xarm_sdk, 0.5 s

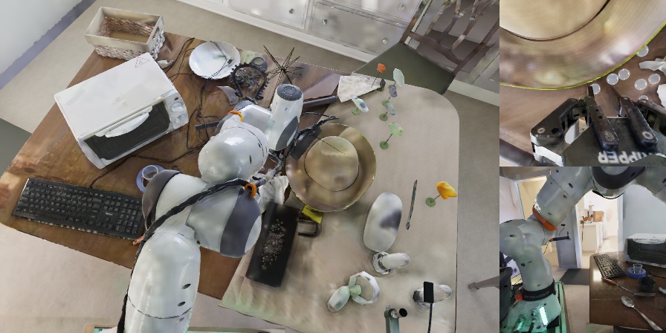R 655 -284 20, 0 0 -100, -79 61 1, 30. Camera 82 -193 1038, 46 1 -89, 3 -100 0
arm.set_servo_cartesian([655.2, -283.8, 20.2, 179.6, 0.0, -127.9])
arm.set_gripper_position(294)

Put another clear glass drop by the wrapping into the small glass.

arm.set_servo_cartesian([661.9, -288.8, 14.0, 180.0, -0.5, -128.0])
arm.set_gripper_position(285)
